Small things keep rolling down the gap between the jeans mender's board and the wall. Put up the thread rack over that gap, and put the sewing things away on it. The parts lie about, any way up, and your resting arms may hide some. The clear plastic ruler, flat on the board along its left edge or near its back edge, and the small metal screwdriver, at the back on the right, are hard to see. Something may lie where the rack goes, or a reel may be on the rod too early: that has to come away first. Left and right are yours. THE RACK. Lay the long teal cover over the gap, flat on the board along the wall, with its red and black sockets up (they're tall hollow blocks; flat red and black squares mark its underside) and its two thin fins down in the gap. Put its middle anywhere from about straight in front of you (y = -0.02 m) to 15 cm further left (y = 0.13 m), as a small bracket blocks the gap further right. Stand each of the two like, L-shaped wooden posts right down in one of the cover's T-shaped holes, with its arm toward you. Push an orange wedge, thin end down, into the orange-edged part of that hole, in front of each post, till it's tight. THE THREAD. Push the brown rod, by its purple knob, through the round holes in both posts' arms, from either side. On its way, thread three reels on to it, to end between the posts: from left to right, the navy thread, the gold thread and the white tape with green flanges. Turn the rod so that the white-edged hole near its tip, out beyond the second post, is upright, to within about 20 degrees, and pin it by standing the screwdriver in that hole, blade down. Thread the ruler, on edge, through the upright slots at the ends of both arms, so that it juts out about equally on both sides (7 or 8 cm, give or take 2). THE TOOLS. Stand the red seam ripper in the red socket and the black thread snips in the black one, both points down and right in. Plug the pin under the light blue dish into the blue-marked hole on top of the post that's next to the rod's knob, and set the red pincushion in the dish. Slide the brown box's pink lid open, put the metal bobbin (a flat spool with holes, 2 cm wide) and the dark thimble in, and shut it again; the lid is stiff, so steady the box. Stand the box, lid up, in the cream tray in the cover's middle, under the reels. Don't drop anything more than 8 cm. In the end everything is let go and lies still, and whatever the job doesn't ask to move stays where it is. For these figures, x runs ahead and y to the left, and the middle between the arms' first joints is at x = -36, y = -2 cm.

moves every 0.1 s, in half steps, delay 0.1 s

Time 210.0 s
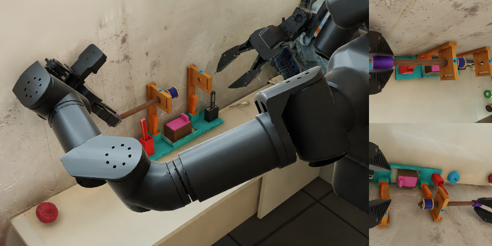C538 R530671524433574507443443559050e646655536 L457680489538578549564516425023e480635390

R561502514493502485500
R572496523494504483500
R543496514497502490500
R543496516497502492506
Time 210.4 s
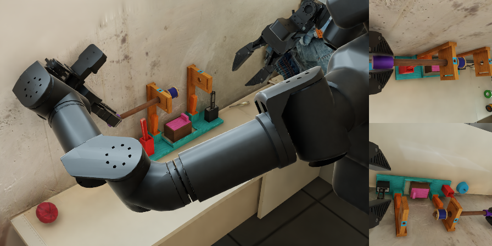C538 R542672527441581504438452562050e653651538 L457680489538578549564516425023e480635390

R561500516493502485506
R572498523494502483500
R543496516497502490500
R543498516497502490500
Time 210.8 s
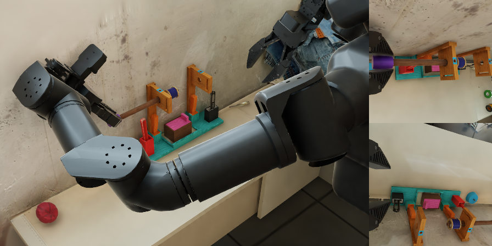C538 R553672530450586501434461564055e660646539 L457680489538578549564516425023e480635390

R561500514493500485500
R572498523494502483500
R545498517497502490500e534464505
R543500514495502487505e534460505
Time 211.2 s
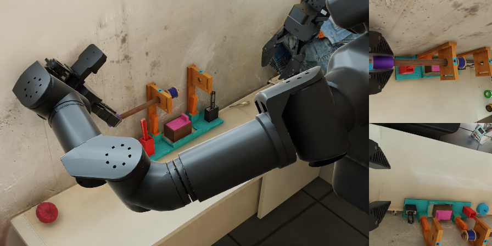C538 R564672532459591496431471566055e667641539 L457680489538578549564516425023e480635390

R560502518494502483505
R570502527494504483500
R544504519497504490500
R543514516497502490500e535460495
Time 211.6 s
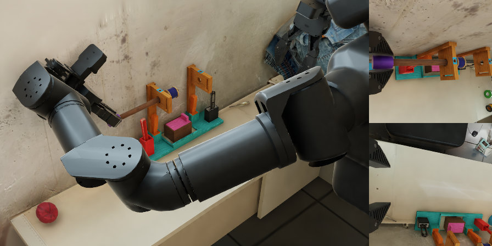C538 R575672535468594493429481568060e675634538 L457680489538578549564516425023e480635390

R557528516494502483500e545450492
R568532525494504481500
R541522514495502489500
R535532514495502487500
